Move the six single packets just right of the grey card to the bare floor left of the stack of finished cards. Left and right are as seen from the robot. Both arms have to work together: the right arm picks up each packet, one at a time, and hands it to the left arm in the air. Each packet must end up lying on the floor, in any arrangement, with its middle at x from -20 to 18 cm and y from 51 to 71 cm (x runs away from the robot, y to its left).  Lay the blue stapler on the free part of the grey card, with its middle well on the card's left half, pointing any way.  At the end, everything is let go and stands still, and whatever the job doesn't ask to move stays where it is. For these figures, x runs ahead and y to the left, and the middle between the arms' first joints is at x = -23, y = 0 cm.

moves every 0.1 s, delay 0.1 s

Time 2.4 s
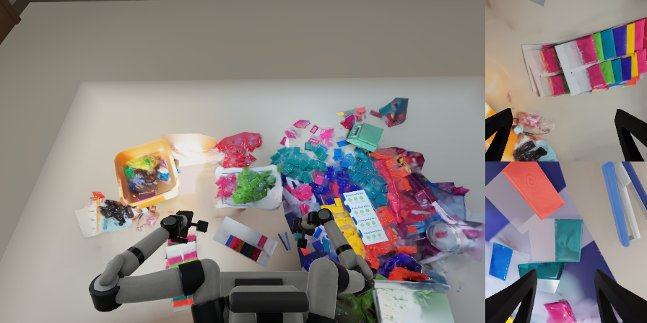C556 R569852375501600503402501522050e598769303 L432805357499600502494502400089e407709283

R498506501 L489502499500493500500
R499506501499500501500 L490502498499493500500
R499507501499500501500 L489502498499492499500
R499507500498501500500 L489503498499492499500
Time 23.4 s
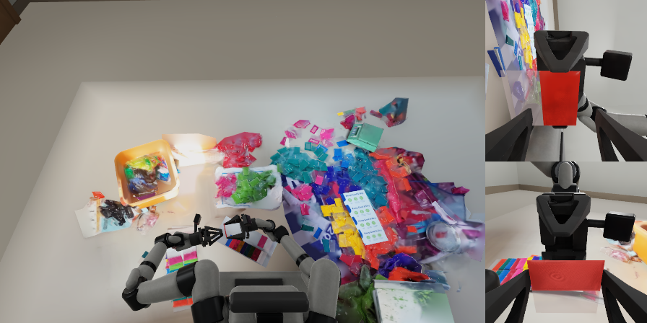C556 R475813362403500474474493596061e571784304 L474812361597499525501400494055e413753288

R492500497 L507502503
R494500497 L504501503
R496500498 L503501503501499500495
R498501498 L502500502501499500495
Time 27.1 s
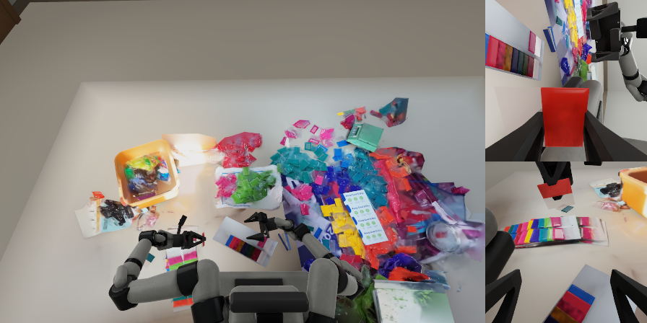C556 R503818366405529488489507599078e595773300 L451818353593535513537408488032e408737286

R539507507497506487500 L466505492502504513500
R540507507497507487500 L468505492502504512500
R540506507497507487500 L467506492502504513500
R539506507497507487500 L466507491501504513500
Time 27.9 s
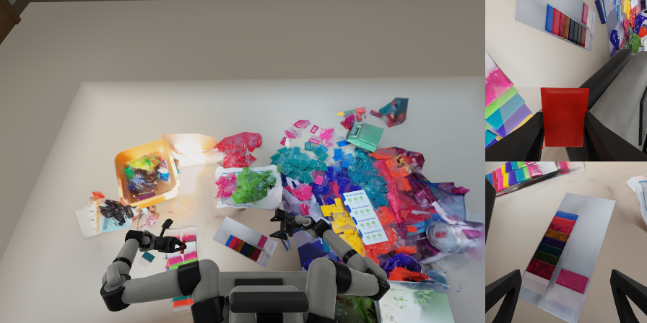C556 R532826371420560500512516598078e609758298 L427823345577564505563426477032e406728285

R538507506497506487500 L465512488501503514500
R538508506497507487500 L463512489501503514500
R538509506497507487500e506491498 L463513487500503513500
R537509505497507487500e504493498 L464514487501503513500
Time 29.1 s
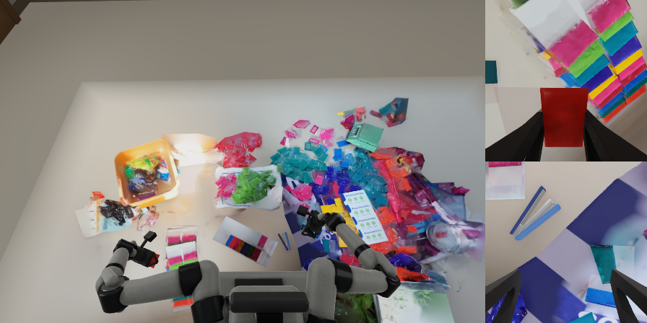C556 R578841377467594505548512587078e611750300 L390839333533595499587470461032e406726283

R529515505497506488500 L471520489501504513500
R528517503496506489500 L472522489500503513500
R524517503497505490500 L478520492501503511500
R515512503498504493500 L483515494501502508500
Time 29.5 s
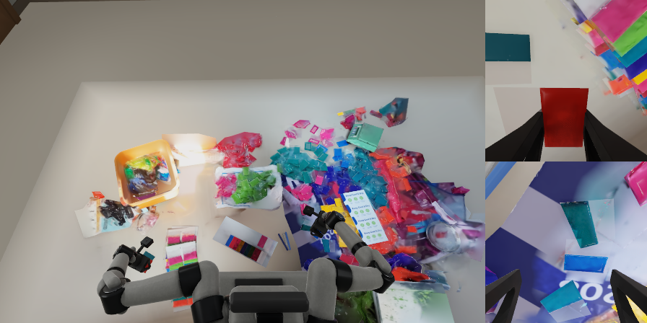C556 R589847378481598504556508583078e609752303 L383847330519598499588483457032e406730283

R509511502498503493500 L486513495501502507500
R509511502498503493500 L487511497501502507500
R507510503499503494500 L489510498501501507500
R506508502499503495500 L490509497500501506500
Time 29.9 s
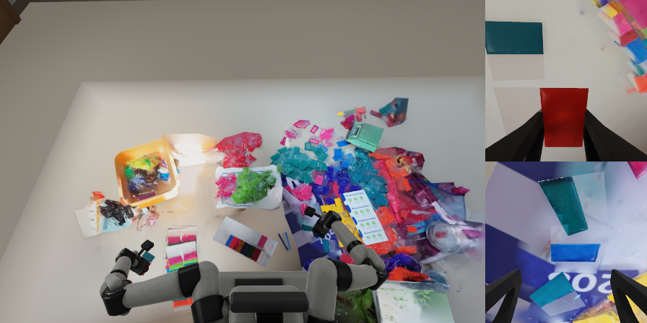C556 R592852379490599501560505580078e605755306 L380851329511599500588490454032e406734282

R504505502500502497500 L491507497500500505500
R503504502500501497500 L491506496500500505500
R503505502499502496500 L491506496500500505500
R502507501499502495500 L492506496499501505500
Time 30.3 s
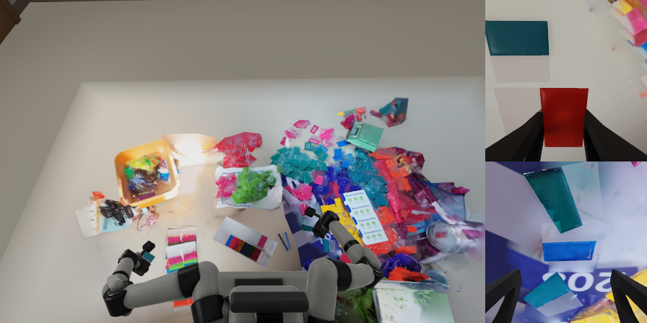C556 R594855379495600500563503578078e603757307 L379854329506600501588495452032e406736282

R500506502499502495500 L493507496499501505500
R500505501499501497500 L493505497500500505500
R501501502 L494502497500499503500
R501499502 L495500497
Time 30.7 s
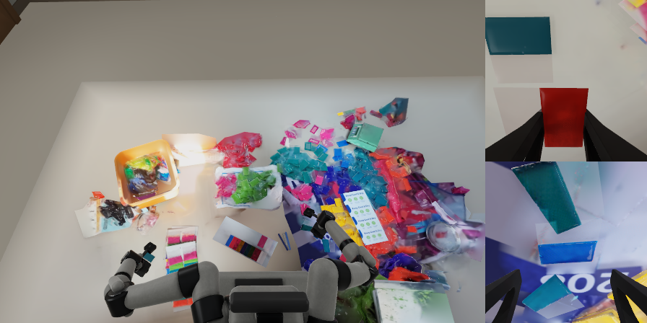C556 R594857379499600499564502577078e601758309 L378856329502600501587499451032e406738282

R501498501 L496500497
L496500497
L496500497
L496500498
L496500498
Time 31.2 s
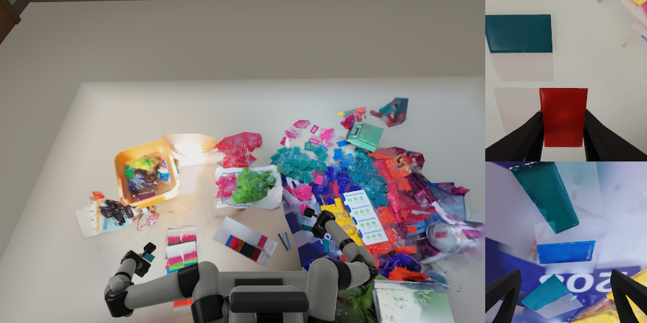C556 R594857379499600499564501577078e601758309 L378856328501600501587499451032e406738282

L497500499
hold
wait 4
R500510500500501500500 L500513500
R500520500500502500500 L500525500
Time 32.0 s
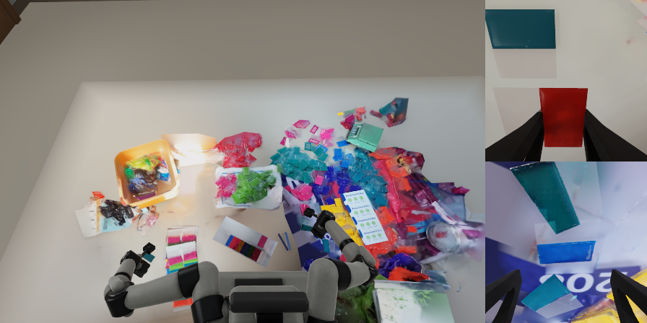C556 R595857379500600499564501577078e600759309 L375857329499600501587501451032e407740282

R498523500 L505528497
R494522499 L509524496
R495514500 L505512500
R499508501 L502504503
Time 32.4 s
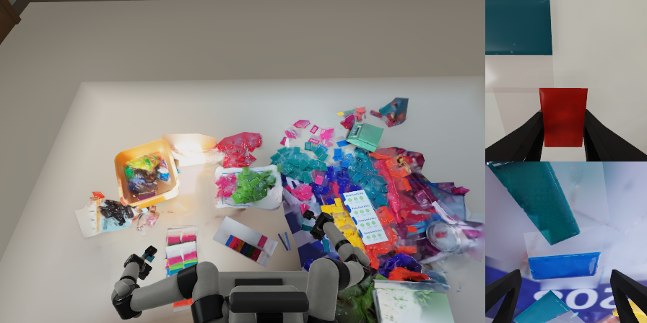C556 R595865379500600498565501576078e596762311 L377866327500600500588500452032e409748281

R500504502501500500495 L501500503501501500518
R500502501501500500495 L499499502500501500518
R499502500501500500492 L501499502500500499512
R499501500501501500492 L501498502
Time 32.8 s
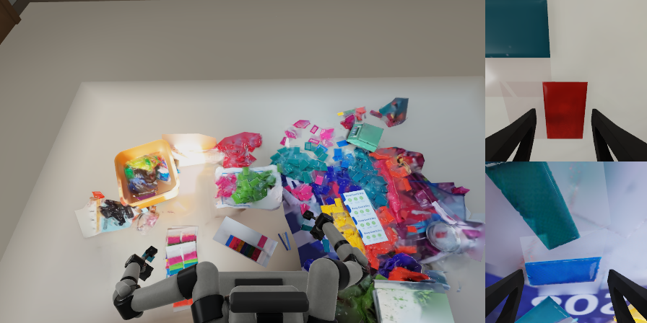C556 R595866379501600499565500576071e596763311 L376866327500600499588500452049e409749281

R500501500500501500492 L501499503
R499500501500500501492 L501499502
R498500501500500501492
R499500501500500500492
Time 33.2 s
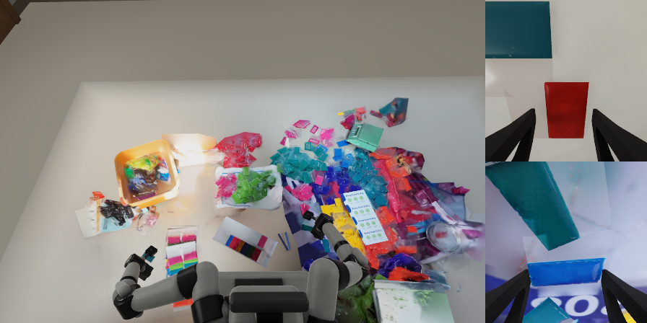C556 R595866379501600500566500576061e596763311 L377866327500600500588500452049e409749281

R499500500500500500495
R499500500500500500495
R500489499500500500506 L501490501
R500477499 L501481501
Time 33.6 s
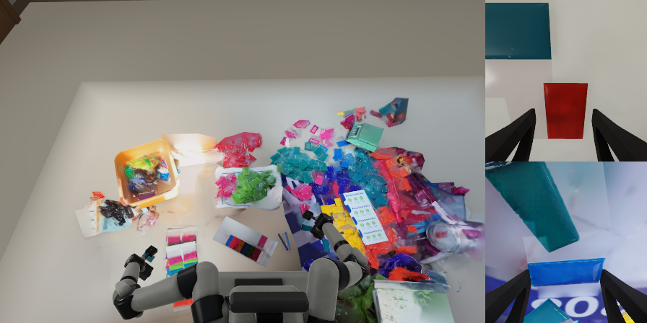C556 R593864379499600500565500576060e598761309 L377864327502600500588498453049e408744281

R489462498501498504500 L507466503500500497500
R483452497502496507500 L515458506500499493500
R470455494503494511500 L524459510499498489500
R463464491503493513500 L531464513499497487500
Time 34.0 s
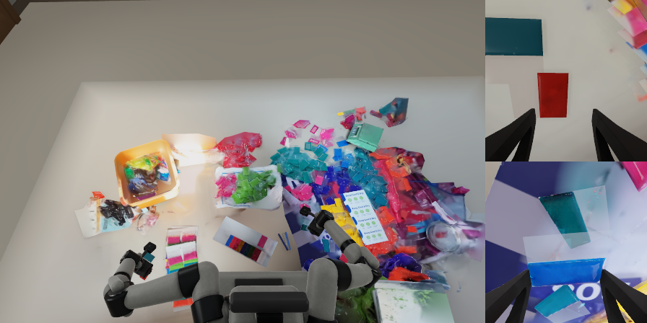C556 R584848380489599504560503580060e604756306 L382851330511599500589490455049e406735282

R465475491502494512500 L533474511499497487500
R471482490501495510500 L531482506498497489500
R473482493502495509500 L528486503497497491500
R482487496502497506500e505501492 L520491501498499494500
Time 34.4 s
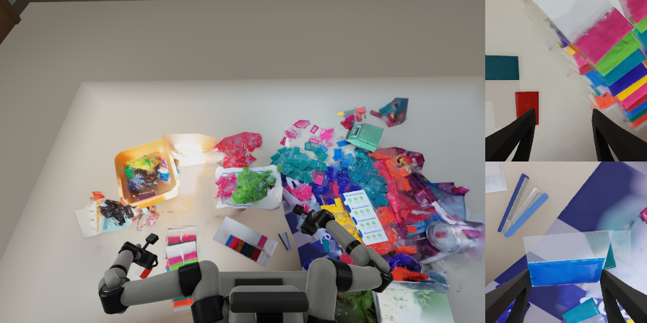C556 R568837377471596505552511585060e609752302 L394842335528596501588475460049e406727283

R482487497502497506500e504502493 L520488505499499493500
R476486493501496508500 L525486504499498491500
R470482492502495509500 L530483507499498490500
R479487495501497506500 L520489504499499493500
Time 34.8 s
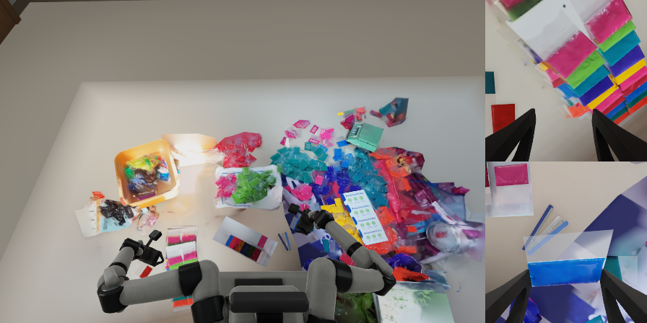C556 R558831375461592506546513588060e611752300 L402836338539592502586465463049e406724283

R481487495501497506500 L519489503498499493500
R476484495502496508500 L525486503498498492500
R469479495503494510500 L530483507499498490500
R480487497502496507500 L520488505499499493500
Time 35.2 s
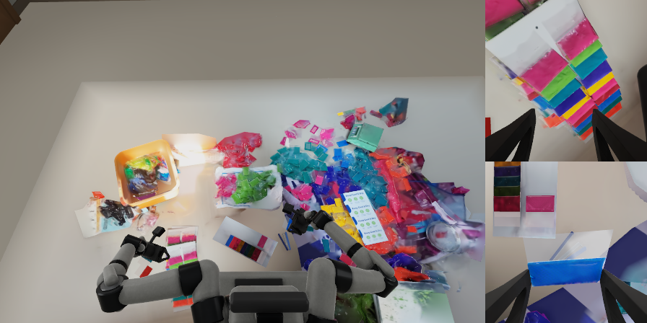C556 R549825374452588506540515591060e611751299 L410831340548588503583456466049e406722284

R484490497502497507500 L521487503498498493500
R482489495502496509500 L530483505498497490500
R480488494502495510500 L531482507499498489500
R477489495503494511500 L528483506498498489500
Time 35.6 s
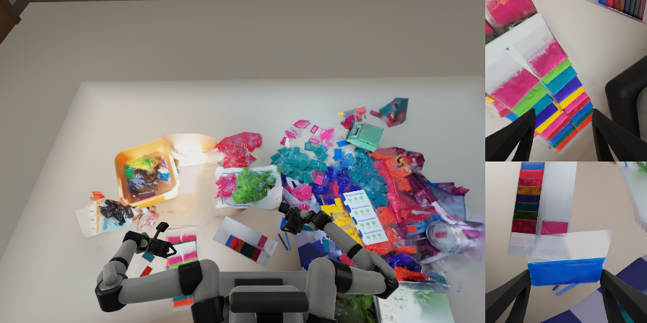C556 R542820374442581507533516593060e612752298 L418825344558582504578446469049e406720284

R473488494503493513500 L532482505497497487500
R479492493501494510500 L525487505499499490500
R477494494501494510500 L524490505499498489500
R468492495503493513500 L527490505498497486500
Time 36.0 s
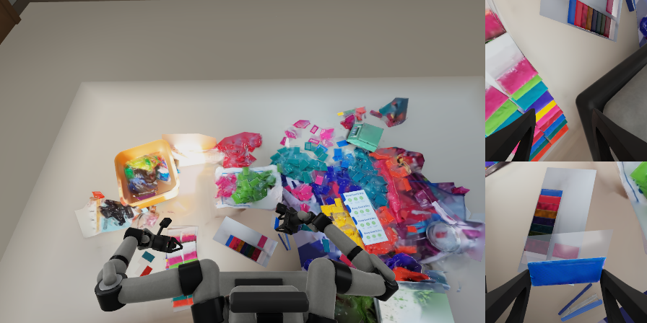C556 R534817372431572504523516596060e611755297 L427819346569572505571434474049e406720284

R461494494504492516500 L531490507498496484500
R464498493503492516500 L529491508498495485500
R464500492503492516500 L527494508498495485500
R463501493504492515500 L528496508498495485500
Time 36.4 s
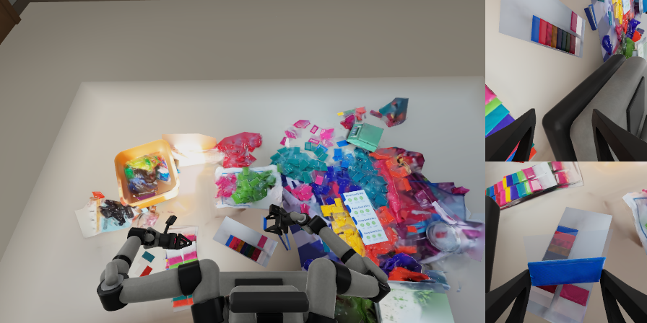C556 R519814370416554500508514599060e606763297 L439815350583555509555420478049e406725285

R462501492503492515500 L529499508498495485500
R461501492503491516500 L530501507498495484500
R461500493504491516500 L530502506497495484500
R461500493503492515500 L530502506497496484500
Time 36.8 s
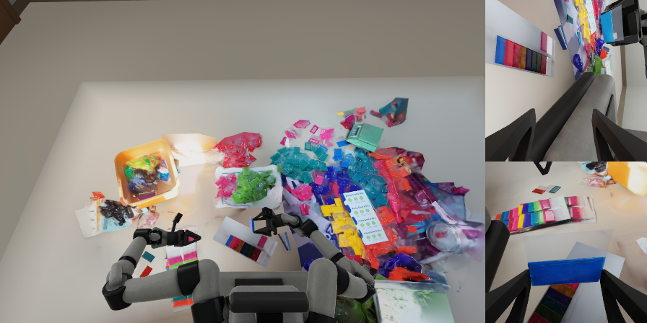C556 R505814368407535492495508600060e597773297 L451813354592536515538409482049e407733286

R461499491503492515500 L529501507498496484500
R461499492504491516500 L530501507497495484500
R461499491504491516500 L530502506497495484500
R463498491503492515500 L529502505498496485500
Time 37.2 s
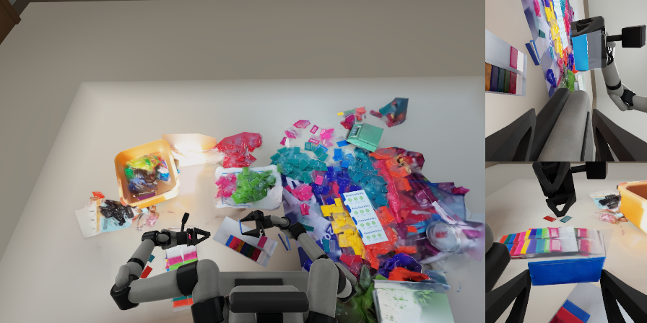C556 R490814366403515483483500598060e585781299 L462812358597515521518403486049e409742287

R475498492502495510500 L519502502498497491500
R480499494502496506500 L515502502498498494500
R481500494502496505500 L514502502498499495500
R481500494501496505500 L516502502499499494500
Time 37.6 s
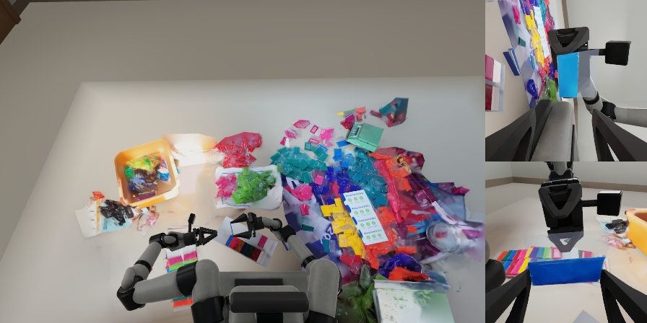C556 R482814364403505478477496597060e575785301 L469812360597504524507401487049e411748288

R483497493501497505500 L513502501499499495500
R489500494501498503500 L508503499498499497500
R491502494 L507504499
R492502495 L508504499
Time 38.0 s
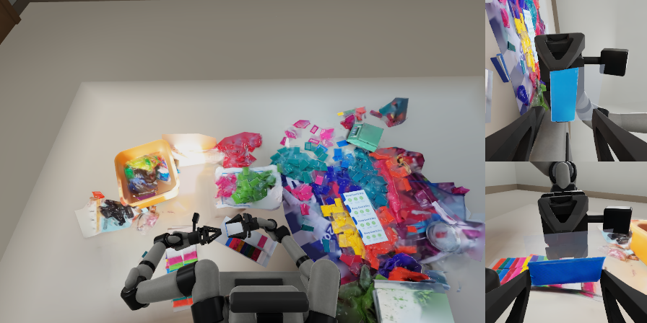C556 R477813363403500476476493597060e571786302 L472812362597499525502401487049e412751288

R491501495 L509503499
R491502495 L509502499
R491502495 L510502499
R492502497 L510502498
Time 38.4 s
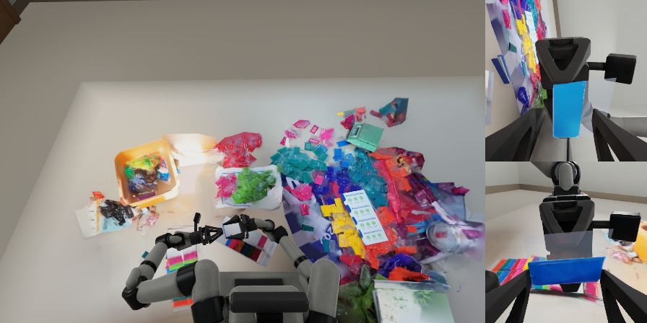C556 R474813361403500474474492596060e569786302 L474813362596500526503401488049e413752288

R496502498 L507501498499501500495
R498502499 L505500497500501500495
R499502499 L505500497500501500492
R498502498 L505500497500501500492
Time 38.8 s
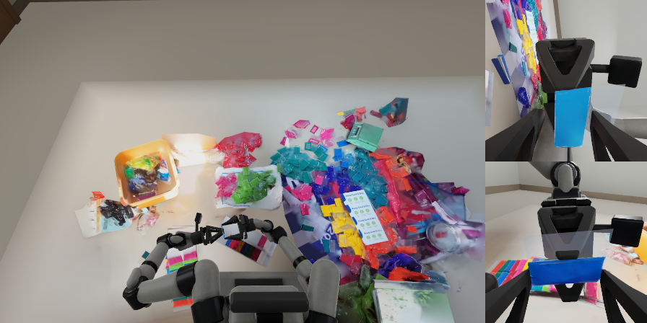C556 R474813361403500474474492596060e569787302 L475813362596500527503401488042e413753288

R498501498 L505499497500501500492
R499501498 L505499497500501500492
L504500498500501500492
L501501499500500500492
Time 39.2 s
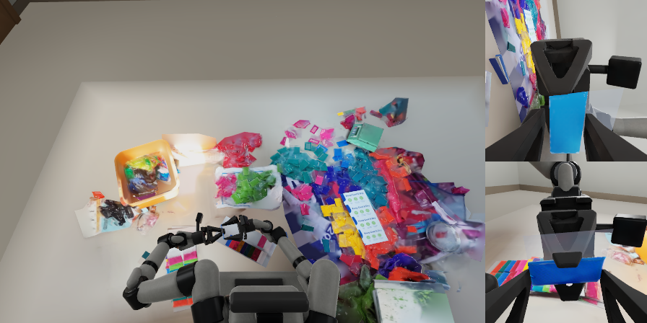C556 R473813361403500474474493596060e569787302 L476813362597499526503401488029e413753288

L501501499500500500492
L501501499500500500492
L501500500500500500495
L500501499499500500495
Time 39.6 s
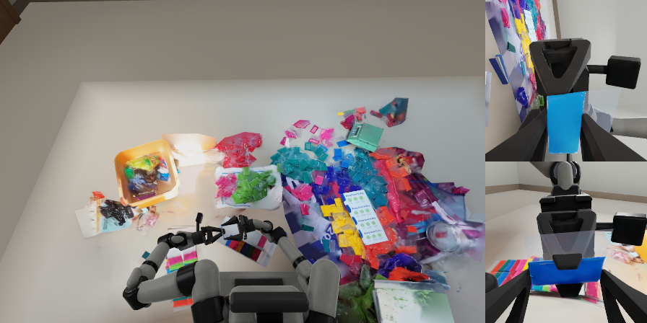C556 R473813361403500475475493596060e569787302 L476812362597499526503401488026e413753288

L500501499499500500506
hold
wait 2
R500500500500500500518
R500500500500500500518
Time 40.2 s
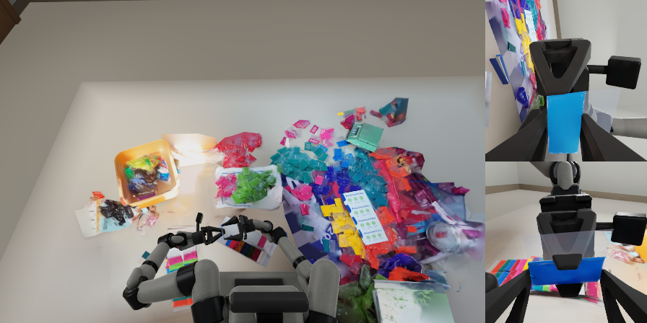C556 R473813361403500474474493596071e569787302 L476813362597500526503401488026e413753288

R500500500500500500511
hold
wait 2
R507500502 L494499499501501503500
R514500504 L487500497501502507500
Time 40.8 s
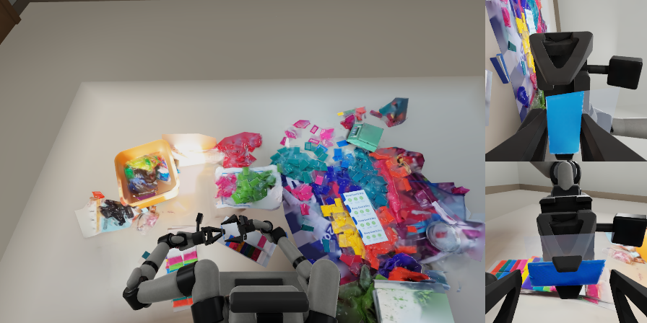C556 R473813361403500474474493596077e570786301 L476813362597500526503401488026e412751288

R527502505500501496500 L477501493501504510500
R537505506500501493500 L470502491502505512500
R540507505500502490508 L468503489502504513500
R540507505500502488508 L468502490502504513500
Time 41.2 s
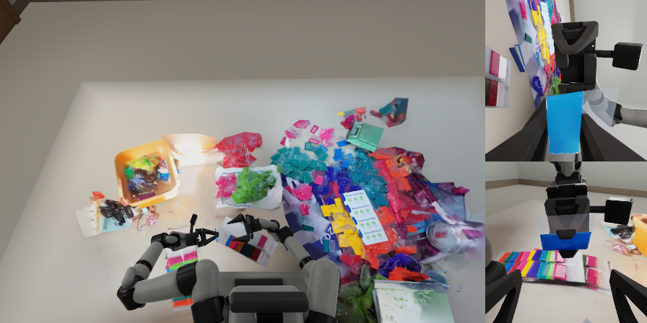C556 R485815362403508475475494597080e578784300 L466815357597514521517402489026e410745287

R539506504501502487505 L469503489502504513500
R540507506501504487500 L469503489503504512500
R540507505501504487500 L469503488503505512500
R540508504500503487500 L469505487502505512500
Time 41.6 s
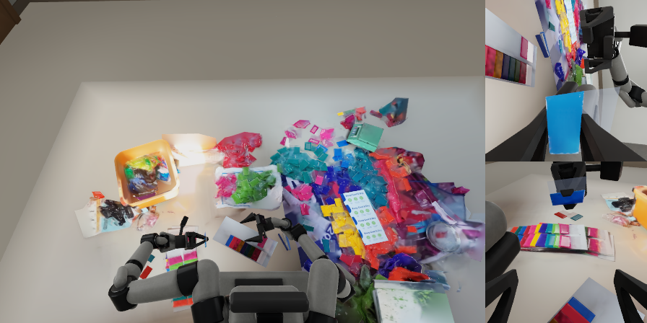C556 R499817362405524478477497597084e590778298 L454817352594530516533407486026e407737286

R540508504500503487500 L470505487502504512500
R540507504501503487500 L471505487502504512500
R539507503501503487500 L471506485502505512500
R539508503501503487500 L471507485502505512500
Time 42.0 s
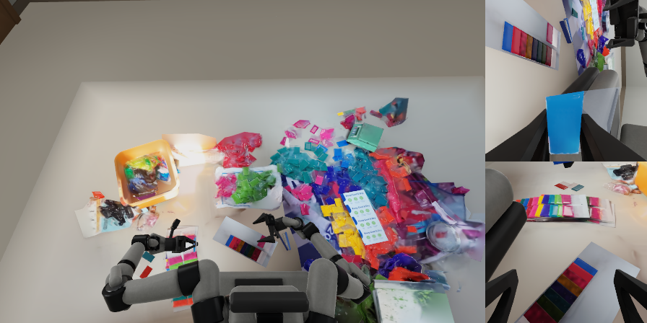C556 R514820363410540481479500598084e599771296 L442819347588545513547413482026e406729285

R540508503501504487500 L471507484501505512500
R540508503501504487500 L471508483501505512500
R540509502501503487500 L471509483501504512500
R540509502501503487500 L471509483501504512500
